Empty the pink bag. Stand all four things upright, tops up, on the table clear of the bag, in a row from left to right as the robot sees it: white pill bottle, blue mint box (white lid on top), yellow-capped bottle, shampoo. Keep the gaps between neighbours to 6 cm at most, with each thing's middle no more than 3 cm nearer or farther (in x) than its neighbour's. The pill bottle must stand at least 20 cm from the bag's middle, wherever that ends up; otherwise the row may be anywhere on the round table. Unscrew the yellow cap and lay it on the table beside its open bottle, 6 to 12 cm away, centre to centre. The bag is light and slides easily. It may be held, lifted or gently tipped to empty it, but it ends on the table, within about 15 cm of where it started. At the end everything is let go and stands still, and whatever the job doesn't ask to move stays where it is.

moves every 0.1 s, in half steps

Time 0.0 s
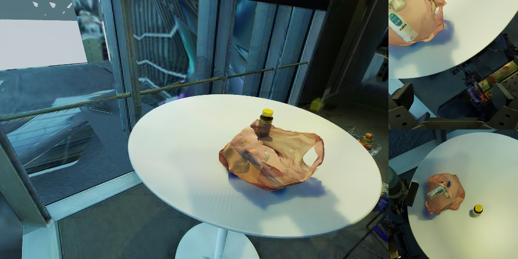C530 R594521332500600503600500492085

R490516508503494505500
R481530517505486507500
R462562532512474514500
R450580540513466517500
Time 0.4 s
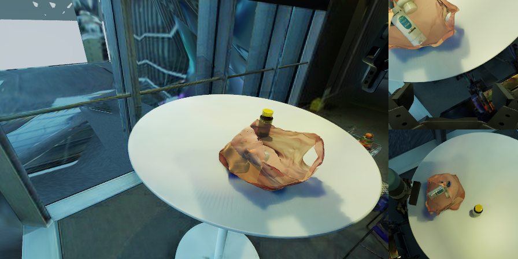C530 R590527336494600507600506502085

R434608551518456524500
R426618558520450526500
R422628561521448528500
R422628561521448528500
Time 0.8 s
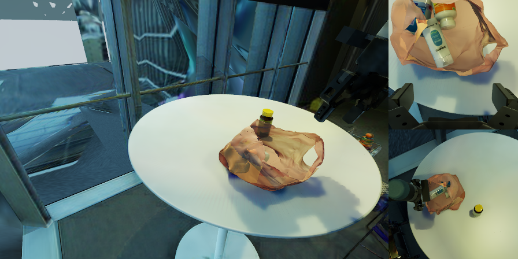C530 R577547346474595515592520533085

R429616554520452526500
R436604549518456524500
R453578534513468517500
R467562526508476512500
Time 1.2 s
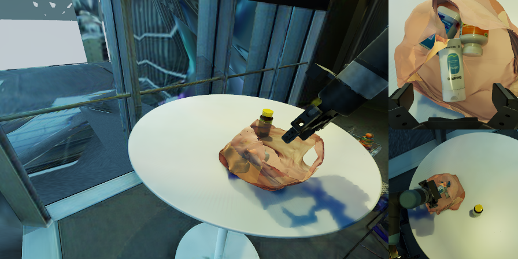C530 R566564355457589517577526558085

R484532509503490507500
R495518503
R501504496
R503504496
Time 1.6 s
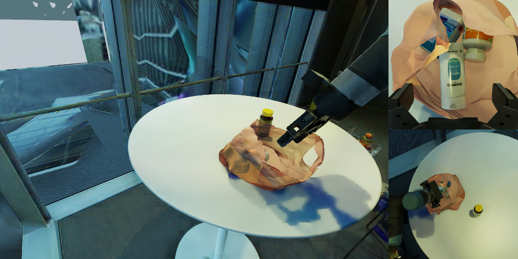C530 R565566356455588517575527560085

R501504496
R501504496
hold
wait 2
R491520502504500509472
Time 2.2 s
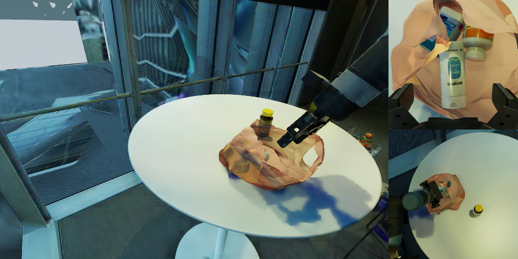C530 R565567356455588516575527560085

R483540505507500520472
R473566511512500533473
R469578515513502539487
R467576514511502528500
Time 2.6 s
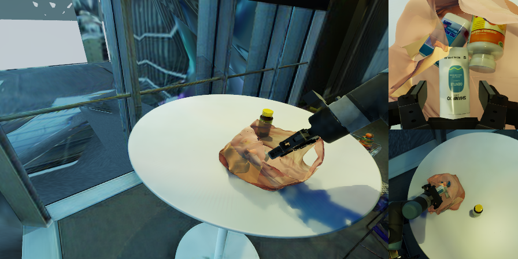C530 R560578358439576523569537562057

R465564512505502515500
R468550508
R471546505
R481530503
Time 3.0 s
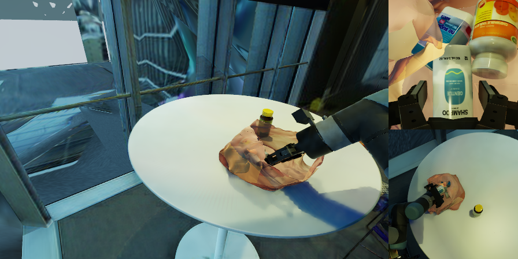C530 R554588359436573524568539562057

R489516502
R498504502
hold
R498500502500500498460
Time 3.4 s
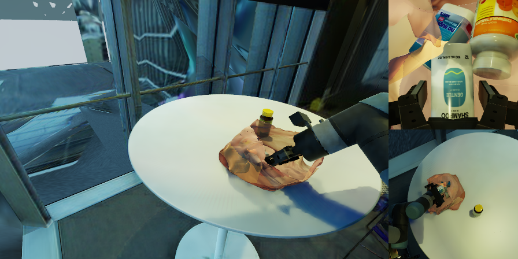C530 R554589359436573524568539562056

R498500502500500498460
R498500500500500500460
R500498500500500500460
R500500500500500500460
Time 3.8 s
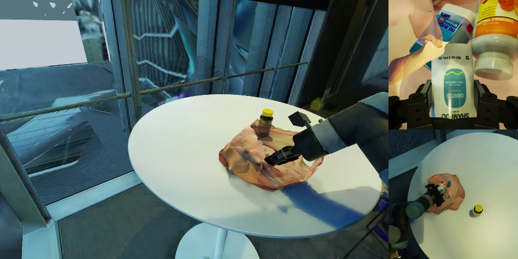C530 R554589359437573524568539562041

R502500500500500500460
hold
hold
hold
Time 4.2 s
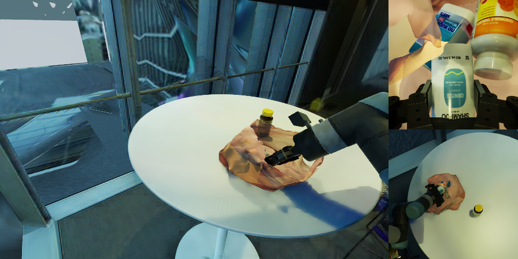C530 R554589359436573524568539562041

hold
R505486505499500494490
R508474510496500487490
R512464510490500478490
R513466508484500477490
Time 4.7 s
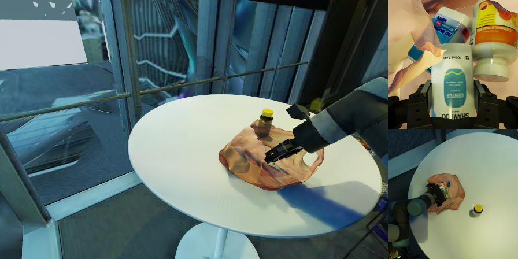C530 R555586360442578522571536561041

R514466501464504465490
R515468495449506456490
R514462488438508448490
R517460485440506450490
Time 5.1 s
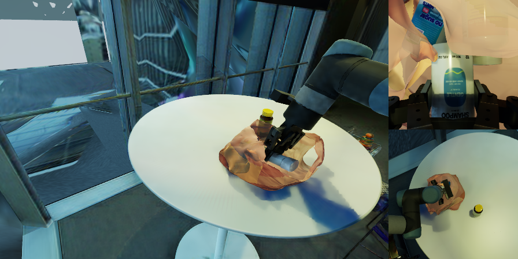C530 R558579359468594495583531547041

R518440471468504462490
R518426457495502475490
R517410442521498486490
R518406438526496491490
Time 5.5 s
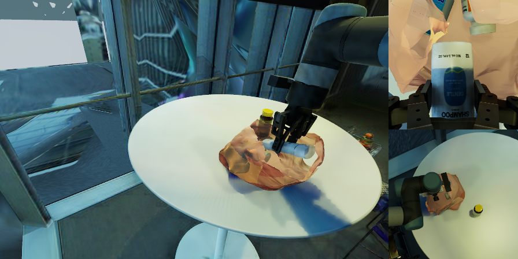C530 R562566351483598491587519545041

R516424448524496492490
R512444459517498495490
R506474481509500498490
R502490490
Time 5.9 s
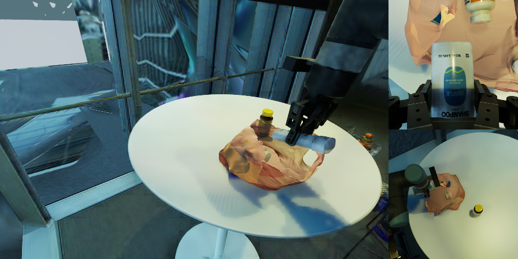C530 R564556345486599501587512548041

hold
hold
hold
R505490515497494493490
R510480532494488487490
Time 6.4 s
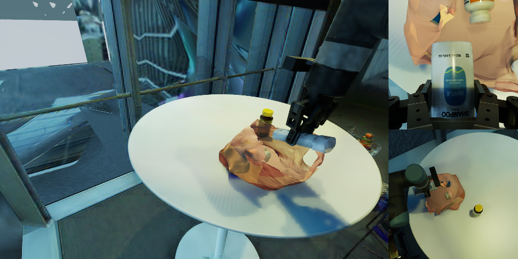C530 R564556346488599500586510549041

R519458573491474472490
R525448598490466464490
R530448622488460457490
R532458624487462459490
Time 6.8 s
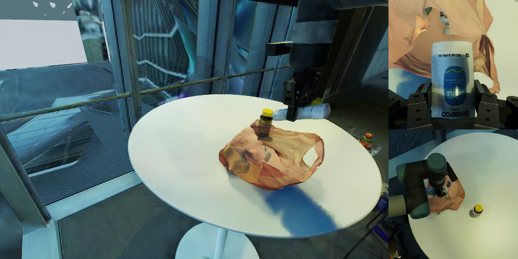C530 R569547364511599493575496566041

R533478630487462459490
R533490632489464461490
R534510636489466461490
R535520639488468463490
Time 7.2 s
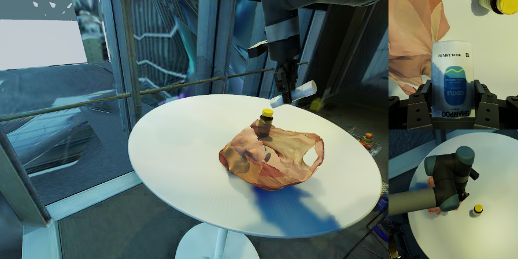C530 R575546387536593492557485581041

R537532641488468463490
R537536641488468465490
R535538641488468465490
R537536641488468465490
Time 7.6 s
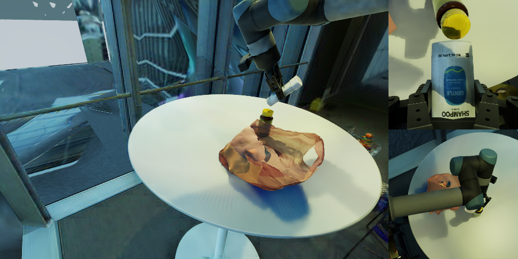C530 R581552412557582495535481592041

R537536641488468463490
R537536639488468463490
R535538632488470465490
R534540626490470466490
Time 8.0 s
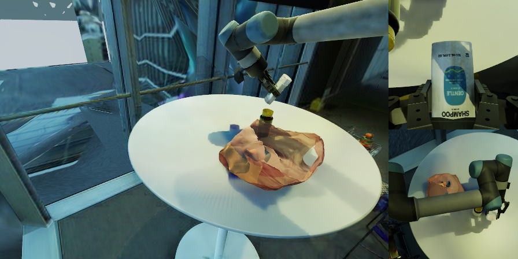C530 R587558437574567503512482598041

R536548635487464461490
R538556647486458453490
R537562641484458452490
R532566626486460455490
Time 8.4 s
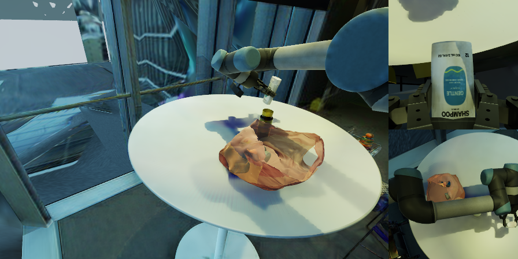C530 R592567461587546519484491598041

R523570586489472470490
R518572558492480478490
R509568526498492491490
R507564516497496493490
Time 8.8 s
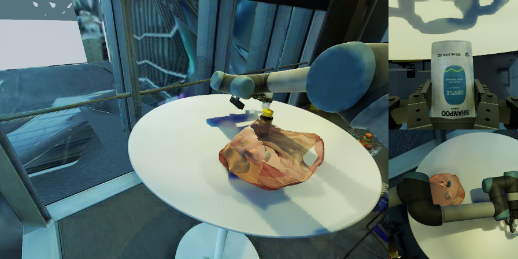C530 R595579471589536528471498596041

R505544505
R506528503
R504512501
R504512501
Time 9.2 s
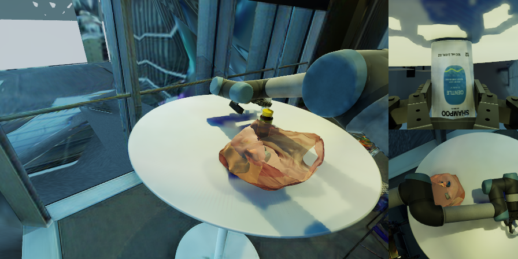C530 R595583471589535528471498596041

R504508501500500500517
R504506501500500500517
R504506501500500500517
R504504501500500500513
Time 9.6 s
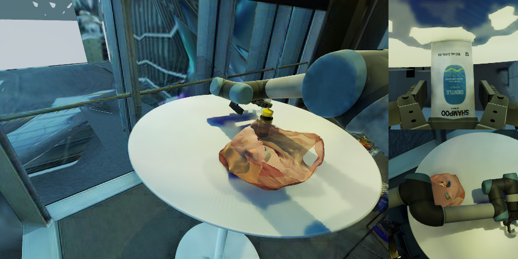C530 R595584471589535528471498596057

R504502501
hold
hold
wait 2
R481492494
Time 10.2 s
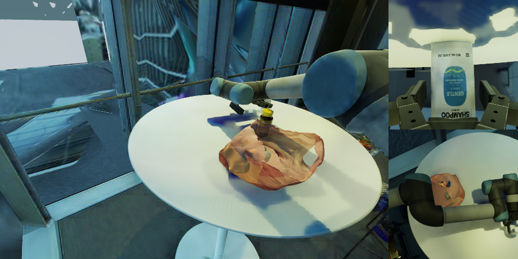C530 R595584471589535528471498596058

R462482487
R435456478
R422438471502502502500
R428424438509510528500
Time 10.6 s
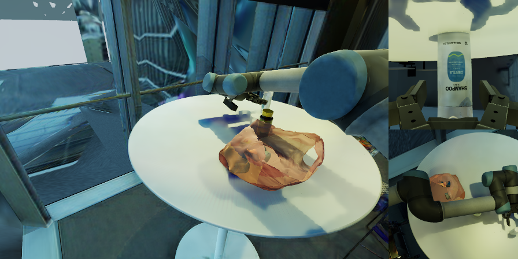C530 R585577467589536527472498596058

R444424404519516552500
R462430363527522574500
R463428347530524579500
R469436350527524572500
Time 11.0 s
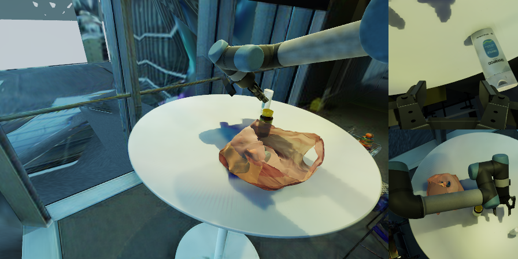C530 R579566444570567523492475596058

R472442365523520563500
R473446369520518557500
R472446363520516557500
R474444357520518557506
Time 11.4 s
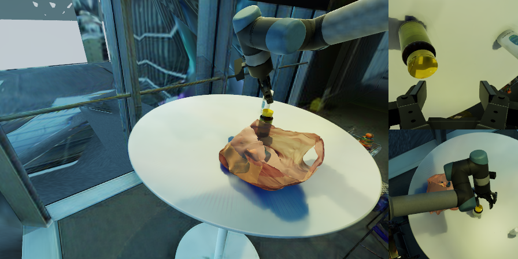C530 R575558423549584526511465593058

R474444357522518557506
R474452357522518559508
R473460361522518559500
R475486369520518557500
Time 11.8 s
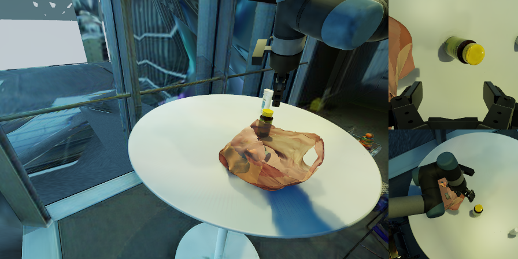C530 R570549394516592534538462584066

R476504376520518555500
R478540386518518554500
R479560392518518556500
R483588403518516554500
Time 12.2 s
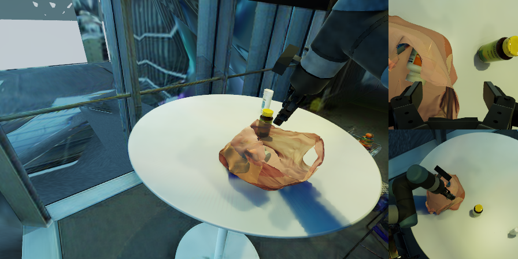C530 R566557374490589545559469575066

R484600410519516552500
R488586433515512539500
R491566451511510530500
R494530479505504515500
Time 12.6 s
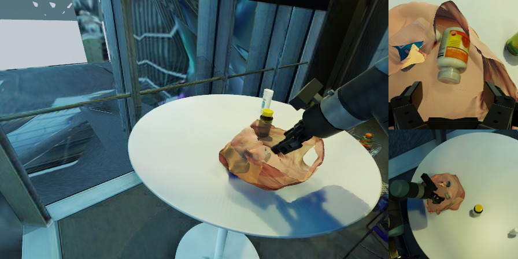C530 R564571362473580554571478567066

R498514489501502506500
hold
hold
hold
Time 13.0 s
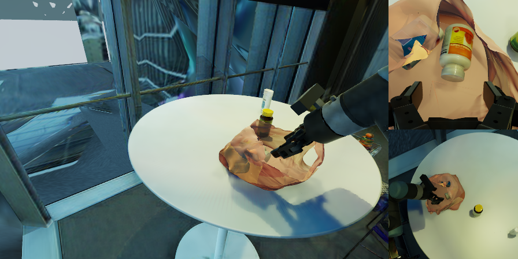C530 R564572362472580554571479567066

hold
R491514515509504508500
R483532525517510515500
R476558542526514523500
R471570547528514525500
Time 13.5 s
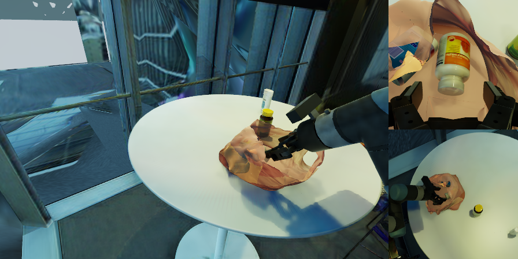C530 R561578367469570564577479560066

R472568552519510518500
R473558548510506510500
R476540542
R479536537
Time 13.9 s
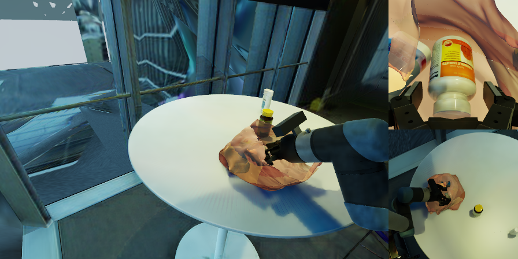C530 R557587375467563570581480556066

R486522522
R492514513
R498504502498500500494
R498502500498498500494
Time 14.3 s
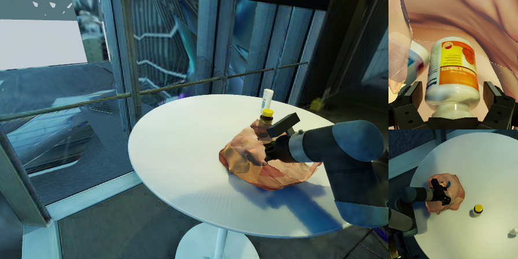C530 R556590378467563570581480556064

R498502498500498500460
R498502500500500500460
R500502500500500500460
R500502500498500500460
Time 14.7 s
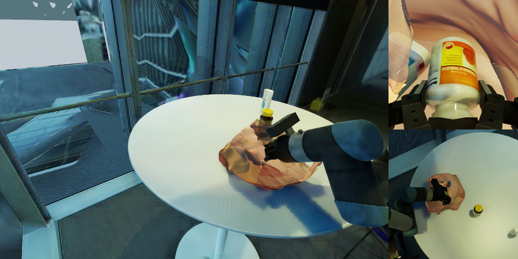C530 R556590378467563570580480556052

R500500498500500500460
R500500500500500500460
hold
hold
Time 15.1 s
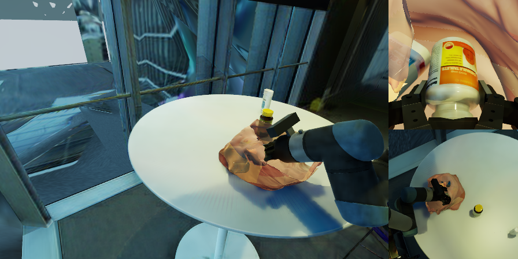C530 R555590378466563570580480556052

hold
hold
R506494487494500497490
R515486474489500492490
R523474462480500488490
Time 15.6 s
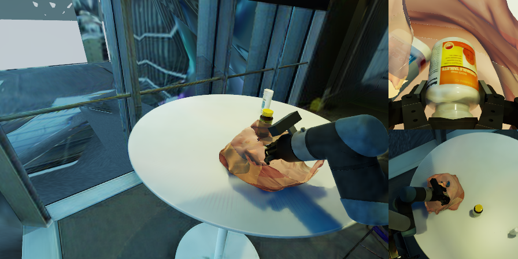C530 R557589376468567567580481557052

R524464460474500485490
R527448454463500481490
R531438453457500478490
R534416449451498477490
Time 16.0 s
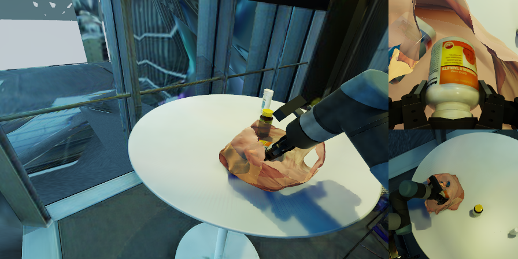C530 R562581367478585548578485561052

R534404449451498477490
R534390447451496477490
R534388447453496477490
R530408459463498481490
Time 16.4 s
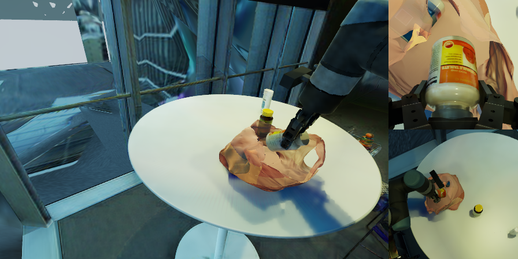C530 R568563357491598519575494566052

R522428468470498484490
R511464486485500491490
R505480497
R499496504
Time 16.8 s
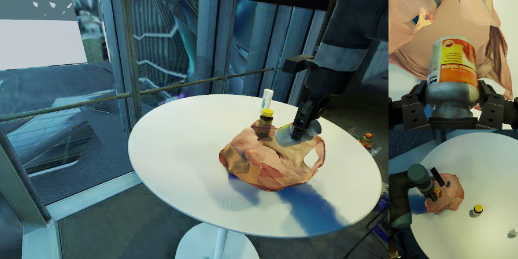C530 R571557354496600509574497567052

R500496502
R500496502
R500496502
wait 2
R496480511500494498490
R494464521499490494490
R486430544495478485490
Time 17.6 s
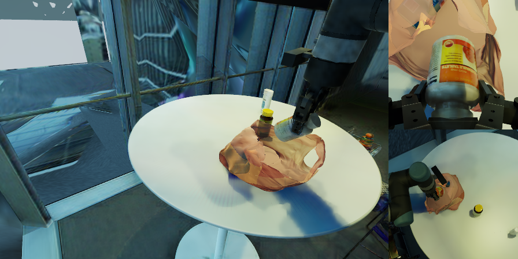C530 R570552357498600509571495570052

R484412556492472478490
R476412575491466474490
R475430581493464474490
R469464592491462474490
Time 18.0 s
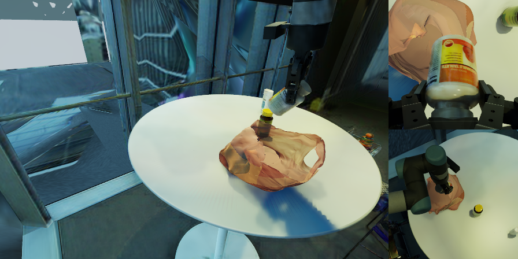C530 R566538370512599505554489583052

R468484596491462474490
R465522603489462472490
R464542609489462472490
R462566615489460470490
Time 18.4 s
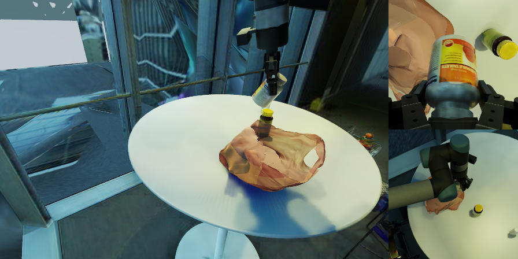C530 R560541389528596504531487594052

R462574617489462472490
R463576613491462472490
R464574609489462473490
R463576611489458470490
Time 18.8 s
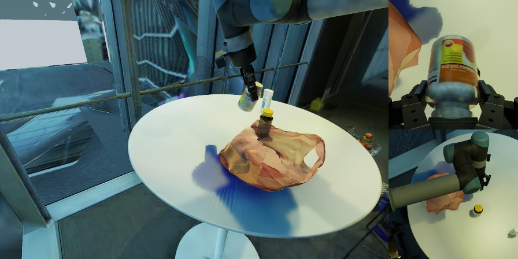C530 R554553410543590507506489599052

R460582617488456467490
R461590613488452463490
R464592605487452463490
R474590575489464472490
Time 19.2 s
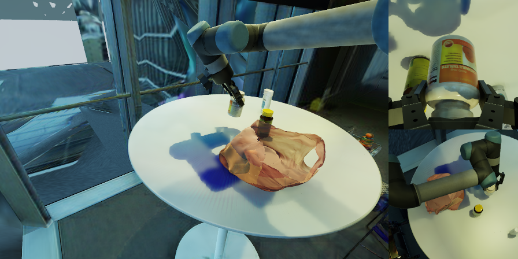C530 R548568430558580516476498597052

R483586550493476482490
R493576517497490493490
R495566507499494496490
R498544500
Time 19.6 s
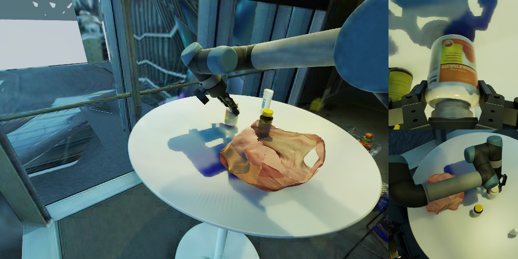C530 R546579435561577519469501595052

R498530498
R499518496
R499516496
R498512498498498500516
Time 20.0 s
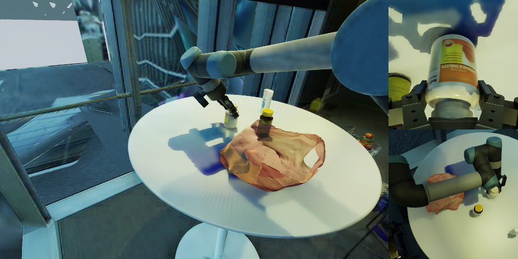C530 R546582435561577519469501595052

R498510498498498500516
R499510496498500500516
R499508496498500500512
R499508496
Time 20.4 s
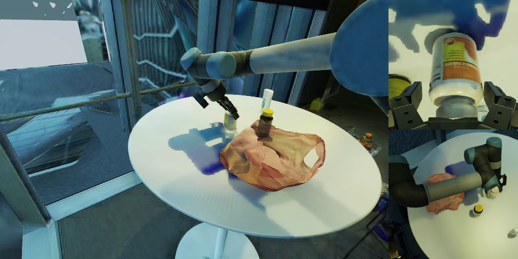C530 R546582434561577519469501595067

R498504498
R500504498
hold
hold
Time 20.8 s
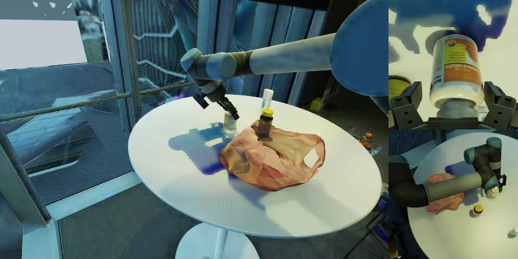C530 R546583434561577519468502595067

R489484496
R477468494
R461440489
R455424488
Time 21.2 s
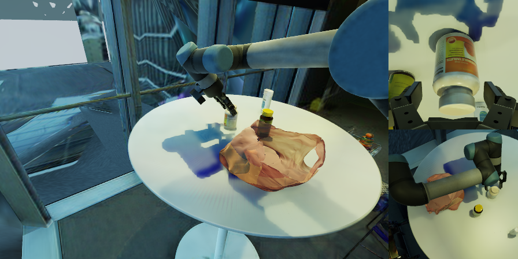C530 R543578433561577519468502595067

R465404467509502508500
R481396450517504515500
R515402407531508530500
R534410384541510542500
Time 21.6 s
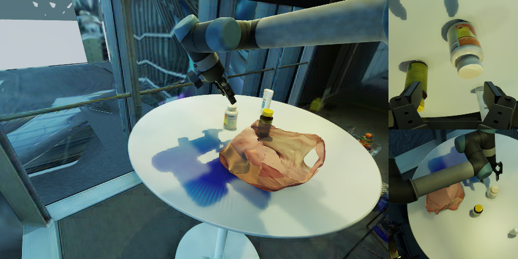C530 R540560422552581526472487595067

R546436372541510542492
R539448387536508537492
R539466387531506532486
R543468380535506533493
